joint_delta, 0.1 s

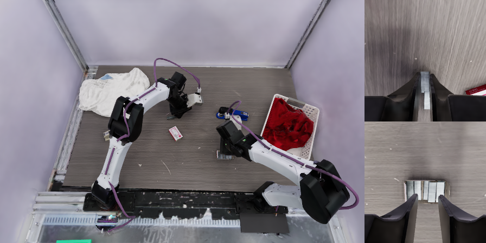R joints 37 70 37 -30 20 34, 219 -181 58, 53 0 -85, -1 -100 -1, 30. L joints -31 136 111 -50 19 50, 416 27 17, 4 -42 -91, -99 -13 1, 11. Camera -166 -1 948, 50 2 -86, 1 -100 -1

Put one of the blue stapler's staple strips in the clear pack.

R500488512460498500501 L500501501494495501497
